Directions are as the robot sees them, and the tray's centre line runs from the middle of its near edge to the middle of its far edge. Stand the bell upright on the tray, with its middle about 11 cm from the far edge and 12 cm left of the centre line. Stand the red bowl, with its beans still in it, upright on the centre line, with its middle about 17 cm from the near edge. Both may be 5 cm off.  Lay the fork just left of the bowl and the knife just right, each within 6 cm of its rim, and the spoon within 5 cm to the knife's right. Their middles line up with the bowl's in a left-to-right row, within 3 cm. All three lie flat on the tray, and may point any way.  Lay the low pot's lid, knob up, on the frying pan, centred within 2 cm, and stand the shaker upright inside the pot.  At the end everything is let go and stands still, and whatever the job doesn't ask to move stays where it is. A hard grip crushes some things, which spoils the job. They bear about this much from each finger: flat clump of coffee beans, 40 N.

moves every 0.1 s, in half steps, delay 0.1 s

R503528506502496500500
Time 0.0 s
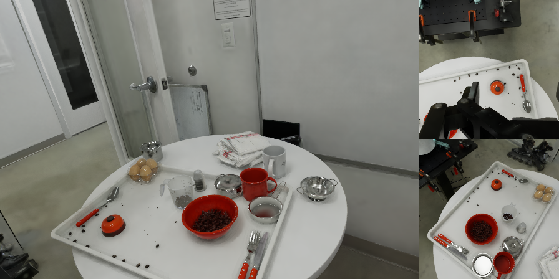C525 R387511385484597482423499563085e365442283

R509558513502494498500
R512584519504490498500
R514598522504488496500
R514600520504486496500
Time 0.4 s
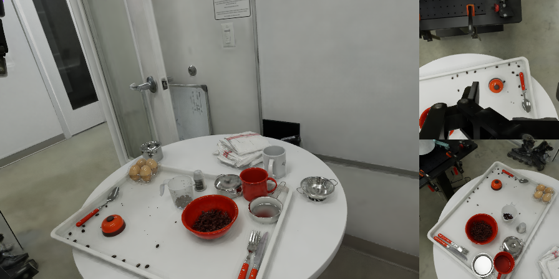C525 R388520388485597484421498561085e365441284

R513572514502490496500
R513570512502488496500
R514572516505488494500
R516584518505486494500
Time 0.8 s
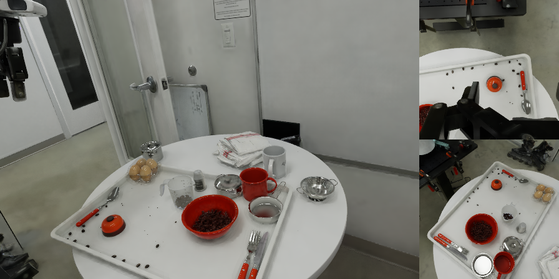C525 R390532391486598485419498558085e367441288

R513568512502488496500
R513572514502488496500
R514576516504488496500
R516586520505486494500
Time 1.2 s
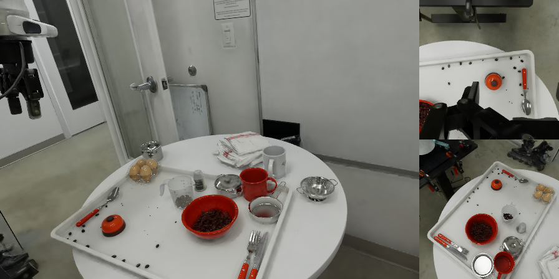C525 R392543393488598486416497554085e369440292

R513568514503488494500
R513570514502488496500
R514574518504488496500
R516584520504486496500
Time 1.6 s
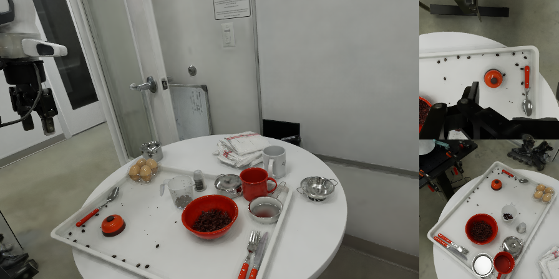C525 R393554396490599488414497551085e372440297

R513568514502488496500
R512572515502488496500
R514576520504488496500
R516586522505486494500
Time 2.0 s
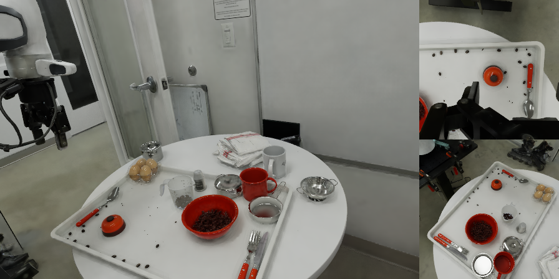C525 R395565398492599490412498547085e375440304

R512568515502488496500
R512572515502488496500
R514576518504488496500
R516586520504486496500
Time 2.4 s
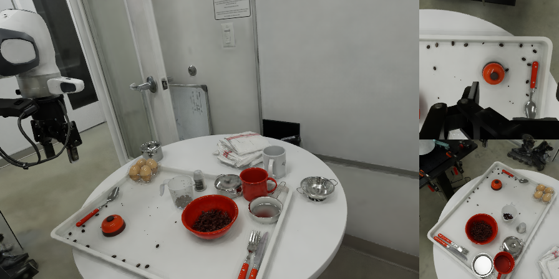C525 R396576401494599492410498543085e379442312

R512568515502490498500
R514574516502490498500
R520576520504488498500
R523586525504488496500
